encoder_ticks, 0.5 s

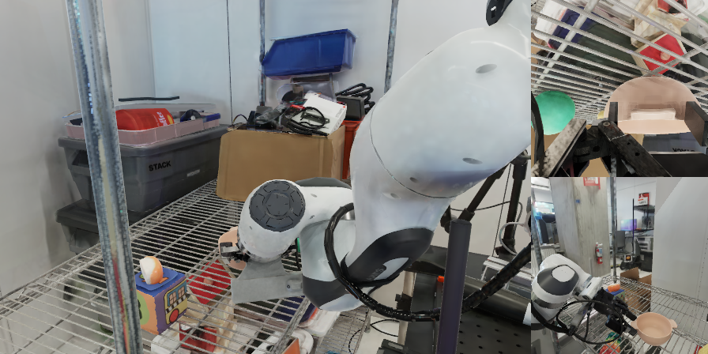R joints 63 75 -53 -117 8 176 87, 650 -41 53, 44 -64 -64, 81 58 -3, 64. Camera 305 617 469, 41 -85 -31, -90 -44 0
2764,2904,1442,720,2134,4045,3035,64

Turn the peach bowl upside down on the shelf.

2779,2920,1432,725,2138,4058,3047,1
